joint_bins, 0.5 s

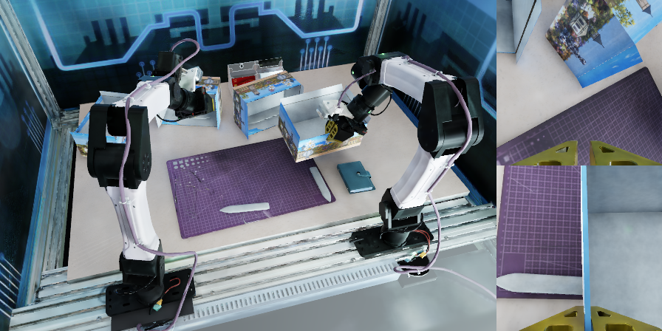R joints -2 83 65 -70 -35 -98, 249 -214 153, 4 58 -81, 99 8 11, 2. L joints -18 99 79 -27 25 -13, 415 88 181, 43 -59 -68, -40 -80 44, 8. Camera -438 176 856, 67 -16 -73, -24 -97 -1

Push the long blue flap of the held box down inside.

179 149 136 146 127 135 0 117 147 160 98 126 168 20
